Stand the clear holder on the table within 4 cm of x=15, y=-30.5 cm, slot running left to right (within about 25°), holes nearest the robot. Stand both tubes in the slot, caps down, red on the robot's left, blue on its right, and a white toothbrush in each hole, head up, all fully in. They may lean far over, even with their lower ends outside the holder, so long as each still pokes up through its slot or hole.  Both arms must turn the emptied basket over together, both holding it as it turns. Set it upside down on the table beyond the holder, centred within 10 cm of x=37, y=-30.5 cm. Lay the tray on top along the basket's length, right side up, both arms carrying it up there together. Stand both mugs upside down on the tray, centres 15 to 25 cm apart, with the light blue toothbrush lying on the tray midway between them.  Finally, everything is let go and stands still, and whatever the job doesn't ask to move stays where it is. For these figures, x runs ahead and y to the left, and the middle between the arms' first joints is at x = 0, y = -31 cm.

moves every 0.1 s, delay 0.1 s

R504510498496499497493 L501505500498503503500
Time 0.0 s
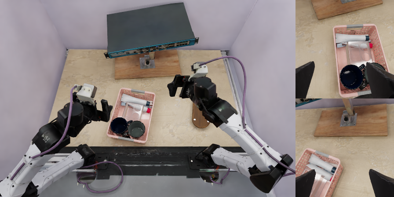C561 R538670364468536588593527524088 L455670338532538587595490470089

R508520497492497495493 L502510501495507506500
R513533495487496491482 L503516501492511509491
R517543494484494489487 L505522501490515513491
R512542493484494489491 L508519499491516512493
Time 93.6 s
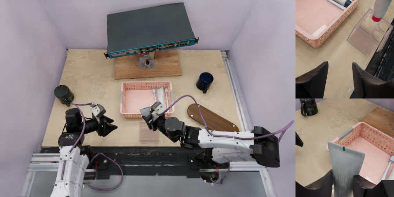C561 R500694337430519569570497571027 L463710331582533547556475421042

R491479502506502513500
R492482502504502511500
R492483501504501511500
R492485501504501510500
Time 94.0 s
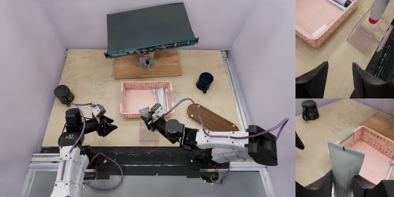C561 R499695338430514570570497571027 L463710331582533547556475421042

R493487501504501509500
R493484501503501509500
R493479500503501510500
R493477500503501510500
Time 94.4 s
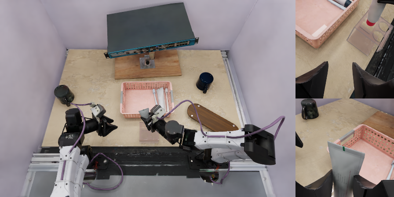C561 R499698338430513570570497571027 L463710331582533547556475421042

R493478500503501510500
R493479500503501509500
R494480500502501508500
R494481501502501508500
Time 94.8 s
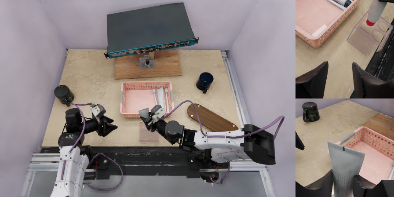C561 R498696337429511570570498571027 L463710331582533547556475421042

R496484502502502506500
R496486502501501505500
R497490501501501503500
R497492501
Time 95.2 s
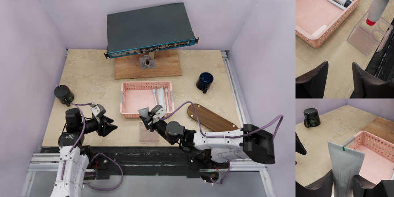C561 R497694338430507571571500571027 L463710331582533547556475421042

R497492501
R498494501
R498497500
hold
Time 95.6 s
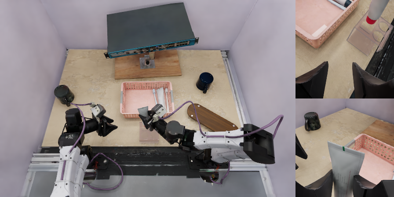C561 R497692338430505571571501570027 L463710331582533547556475421042

R500502499
hold
R500502499
R500502500
hold
hold
R500502500
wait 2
R498507501497499500500
R496511502495499501500
R497517501496499501500
R499519499496499502500
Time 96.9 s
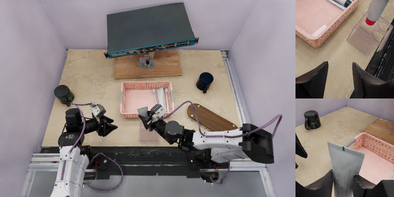C561 R496694338430507571571501570027 L463710331582533547556475421042

R502520498498500503500
R505522496498500504500
R508534494498500503500
R510541493499500503500
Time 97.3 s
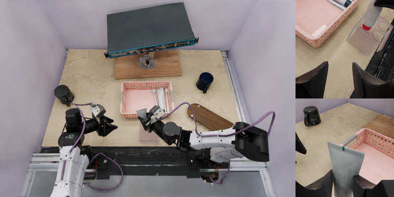C561 R496699338430508571571502570027 L463710331582533547556475421042

R510541492499500504500
R510536492499500505500
R510523494500501507500
R509515496500502508500
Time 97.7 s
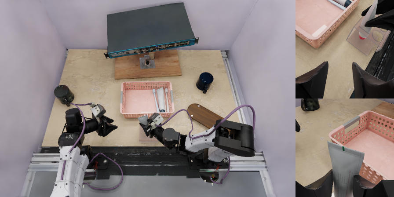C561 R497714336429512569570500571027 L463710331582533547556475421042

R508505497500502508500
R509506497499501504500
R510506497
R510507497
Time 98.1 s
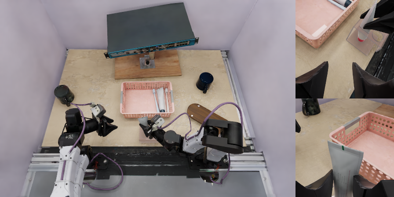C561 R497715335429507570571503571026 L463710331582533547556475421042

R510507497499501501527
R510507497499501501527
R508507498499501500521
R506506499
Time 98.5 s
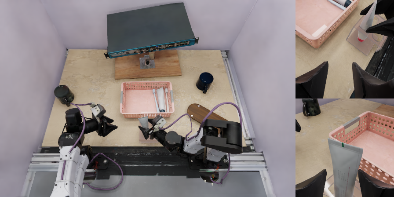C561 R498716335429506570571504571052 L463710331582533547556475421042

R503503500
R502503500
R501503500
R501502500
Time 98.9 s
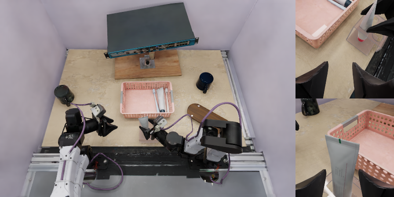C561 R499716335430506571571505570053 L463710331582533547556475421042

R501502500
R509499491498499497500
R517495483496499495500
R527489478492501493500
R533486479489503491500
R537496495484508486500
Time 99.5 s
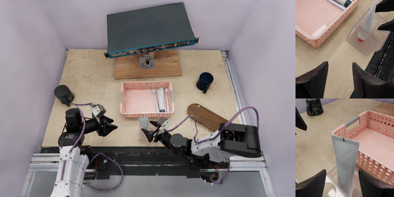C561 R503710329428507569570508571053 L463710331582533547556475421042

R538508509481511479500
R534512521478514476500
R534510526476515477500
R533509525475514479500
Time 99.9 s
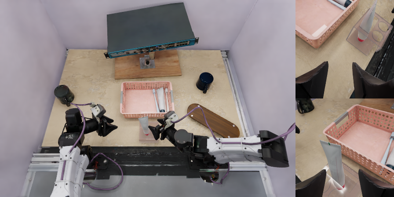C561 R512704332437523574578512562053 L463710331582533547556475421042

R531508523475512482500
R526507523474511484500
R522508524474510486500
R518508527474510487500
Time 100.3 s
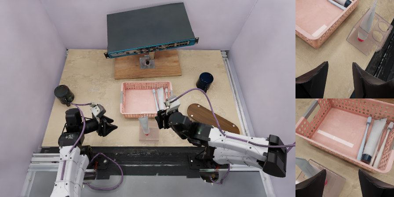C561 R521704342455547576589511545053 L463710331582533547556475421042

R515507528475510489500
R511506530475511490500
R509506531476511491500
R508506533476511491500
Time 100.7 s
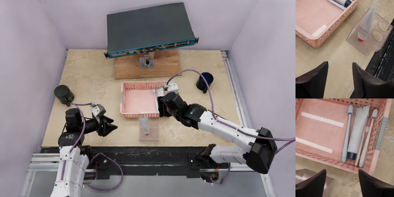C561 R525706354473568568595509529053 L463710331582533547556475421042

R508506532478511492500
R507504521483508494500
R506504516485507496505
R506503512487506496505
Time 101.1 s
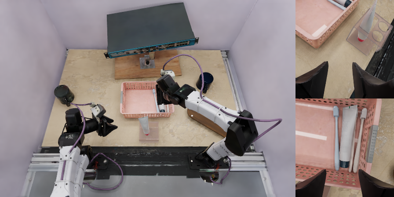C561 R526709365487581557599505516053 L463710331582533547556475421042

R505500516488507497500
R505500516489506497500
R505499510490505498500
R505499508492504498500
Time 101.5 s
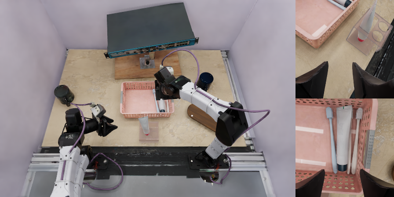C561 R527711370494587550600502510057 L463710331582533547556475421042

R505498506493504498500
R504498507493504499500
R504498508493504499500
R504498509494504499500
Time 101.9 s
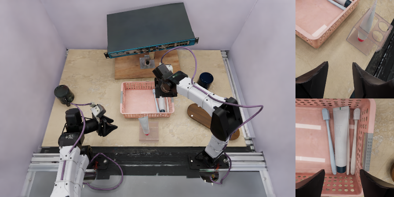C561 R527712372497589545600500506057 L463710331582533547556475421042

R504497506495503499500
R504496503496502500500
R504495501497501500500
R504495501497501501500
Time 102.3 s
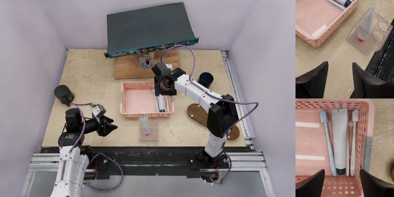C561 R527713374499590543600498505057 L463710331582533547556475421042

R503495502
R503494502
R503495502
R502498499
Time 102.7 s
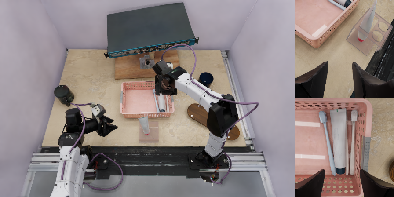C561 R528711375499591542600499504057 L463710331582533547556475421042

R501501498
hold
hold
hold
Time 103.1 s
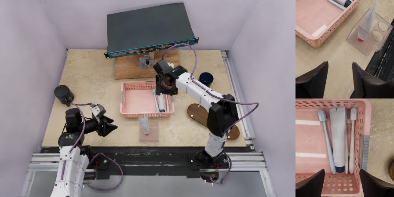C561 R528711374499592540600500503057 L463710331582533547556475421042

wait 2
R496503503498500496500
R493508504496500493500
R488515507492500488493
R489522505489501483493
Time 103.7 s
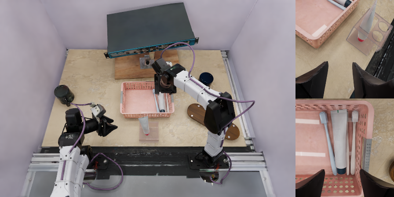C561 R526712376501593538600498503056 L463710331582533547556475421042

R491530504488500479488
R495537502487500478493
R504527496491501482495
R512528496495501487500
